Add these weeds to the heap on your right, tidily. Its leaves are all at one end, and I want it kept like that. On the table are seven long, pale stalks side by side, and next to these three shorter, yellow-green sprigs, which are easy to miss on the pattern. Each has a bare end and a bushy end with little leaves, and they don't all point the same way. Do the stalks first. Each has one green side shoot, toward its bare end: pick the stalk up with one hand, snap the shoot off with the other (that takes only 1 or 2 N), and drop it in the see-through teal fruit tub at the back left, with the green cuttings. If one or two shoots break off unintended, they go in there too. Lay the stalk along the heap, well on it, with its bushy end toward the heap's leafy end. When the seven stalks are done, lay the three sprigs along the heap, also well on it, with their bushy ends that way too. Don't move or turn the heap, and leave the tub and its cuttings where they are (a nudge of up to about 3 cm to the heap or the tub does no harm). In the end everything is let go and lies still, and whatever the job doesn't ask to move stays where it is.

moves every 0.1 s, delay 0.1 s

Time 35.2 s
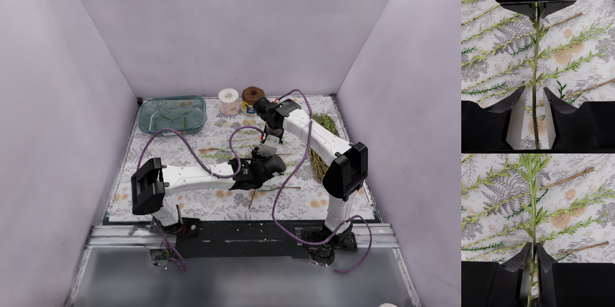C559 R538677369514592537594499467007 L526674346529556578593503463022

R501500502 L518482474499506499500
R501500502 L520485471499506498500
R501500502 L517489474499504498500
R499499504 L512492484499501497500
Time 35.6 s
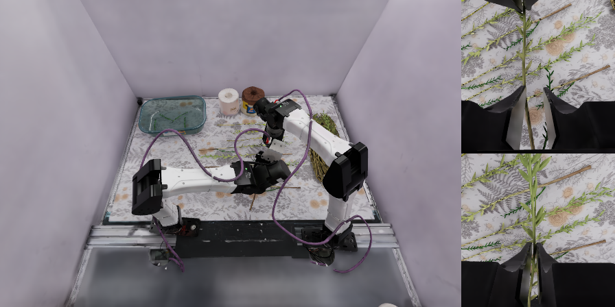C559 R539677367515592535594497467007 L529672340532556576591505458022

R498499506503501501495 L509493490498501496500
R497499507503501501495 L509493492498501496500
R497499507503501501495 L509493493497502496500
R497499506503501501495 L510492493497502496500
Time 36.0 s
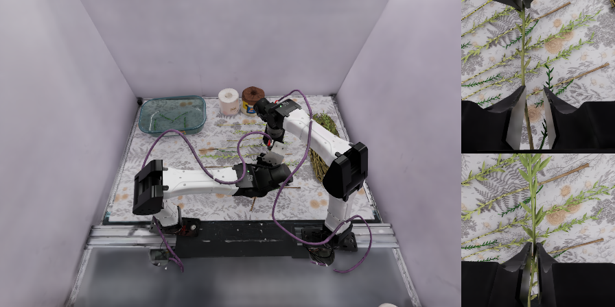C559 R539677367515592535595496468007 L530672339531556577591506459022

R497499506503501501495 L510493492497502496500
R497499505503501501495 L511493493497502495500
R498499503 L509494494498502496500
R502502496 L503497500
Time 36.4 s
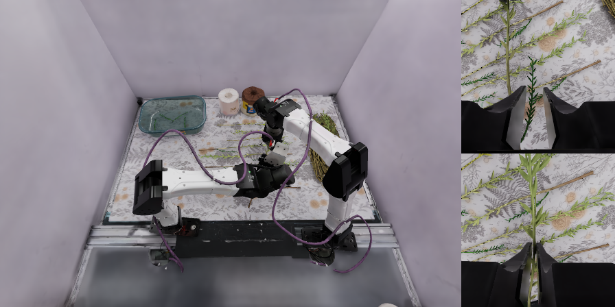C559 R538676370514591539594500466007 L532670336534557575590503457022

R504503492496499499495 L499499504
R504503492496499498495 L498499504
R504503492496499498495 L498499504
R503503492496499499495 L498499503
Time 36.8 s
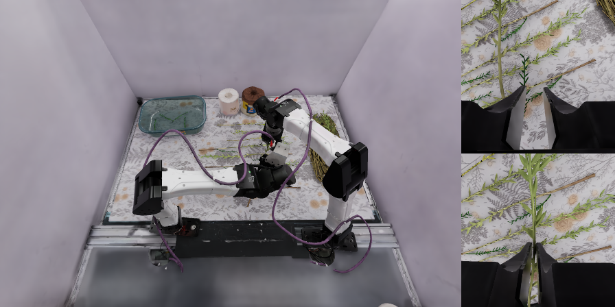C559 R538676371514591540594501466007 L533670336535557574590501456022

R503502494497499499495 L499499503
R502502496 L498499503
R501502497 L499499503
R500502498 L499499503
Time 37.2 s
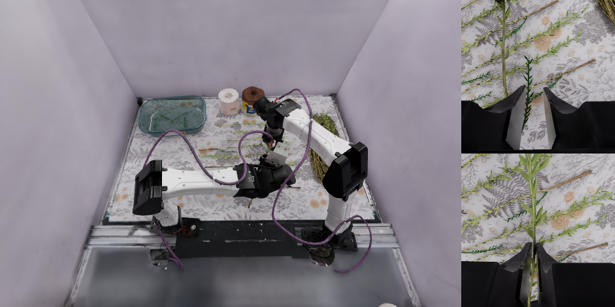C559 R539676369515591538594499466007 L533670336535557574590501456022

R499502498 L499499503
R499502498 L499499502
R500501498 L499499502
hold
hold
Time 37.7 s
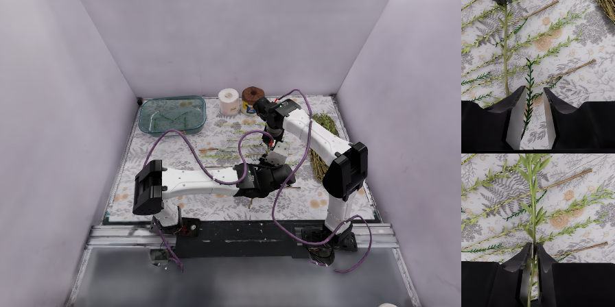C559 R539677369515592537594498466007 L532670336535557574590502456022

hold
hold
hold
L500502508
L501505515
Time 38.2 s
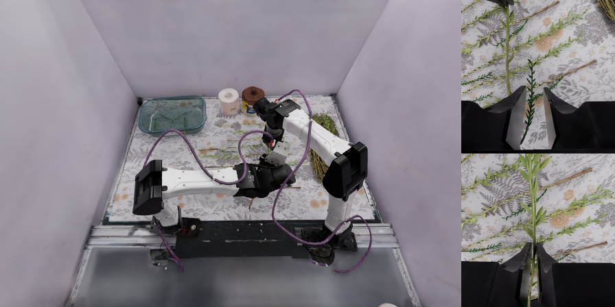C559 R539677369515592537594498467007 L532670336535557574590502456022

L502508513
L503512507
L504518498499503500500
L502523495499503500500
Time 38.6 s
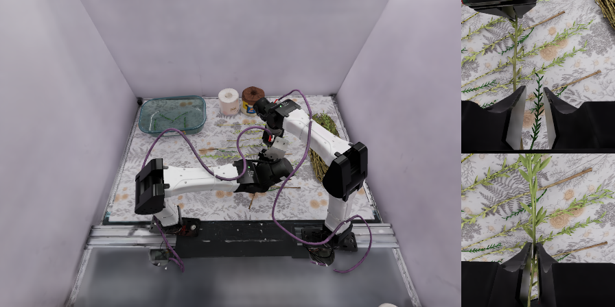C559 R539677369515592537594498467007 L532669341534555576591502459022

L500525494498503501500
L499523494498503501500
L501516494498503501500
L501514494498502501500
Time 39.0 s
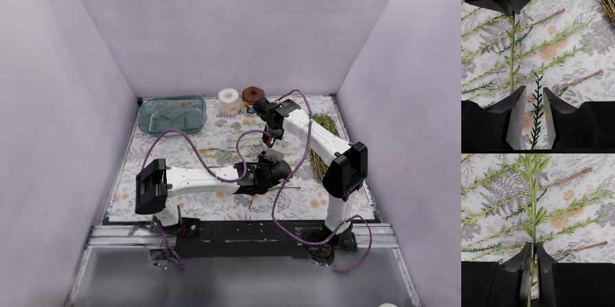C559 R539677369515592537594498467006 L533673341534554577591502458022

L500512494498502501500
L500513494497502502500
L499512494498502502500
L499512494497502502500
L499511494498502502500
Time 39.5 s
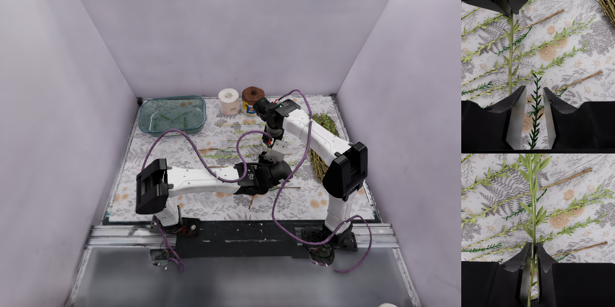C559 R539677369515592537594498467006 L533674341535554577591502458022

L499509494498502501500
L500506495
L501502498
L502499499
